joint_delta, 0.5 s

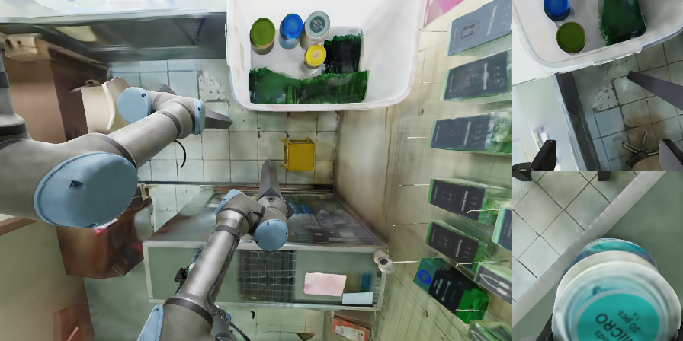R joints 103 -111 -123 -35 89 -167, -504 -282 381, 0 0 -100, 0 -100 0, 86. L joints -55 -72 -101 -96 91 95, 367 403 752, 0 0 -100, -87 -50 0, 87. Camera 242 -41 1257, -18 -10 -98, 70 -71 -6

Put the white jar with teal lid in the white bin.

R491623495384496538474 L500500500500500500501
